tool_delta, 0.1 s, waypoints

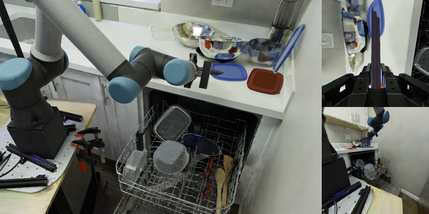R 133 495 831, 29 47 84, -15 88 -44, 15. Camera 654, 1 64 77, 100 -1 0

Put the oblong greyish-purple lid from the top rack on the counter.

R525483566502499500485
